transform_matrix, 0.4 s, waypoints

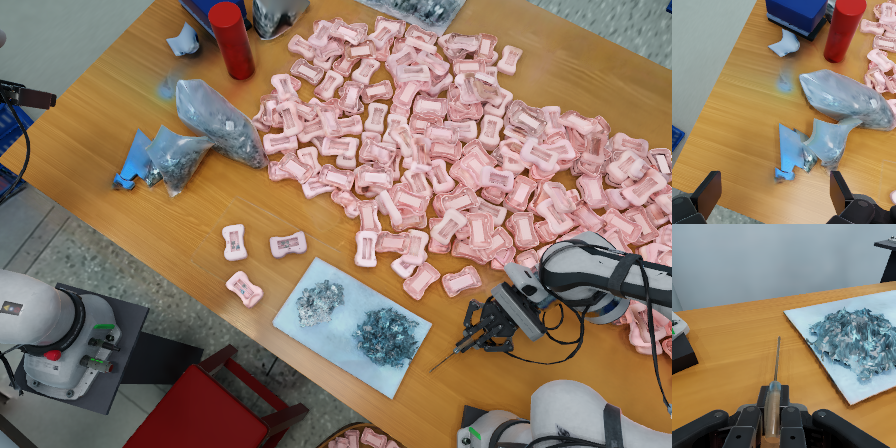R 180 -357 37, -68 54 -51, 61 79 3, 13. L 347 526 394, 47 1 -88, 0 -100 -2, 90. Camera 25 -111 1095, 31 9 -95, 26 -96 0
right matrix: -0.414 0.609 -0.677 0.180 0.290 0.793 0.536 -0.357 0.863 0.026 -0.505 0.037; gripper: 0.013
left matrix: 0.882 -0.004 0.471 0.347 -0.011 -1.000 0.012 0.526 0.471 -0.016 -0.882 0.394; gripper: 0.090

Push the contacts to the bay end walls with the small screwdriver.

right matrix: -0.676 0.387 -0.627 0.263 0.273 0.922 0.274 -0.247 0.685 0.014 -0.729 0.134; gripper: 0.000
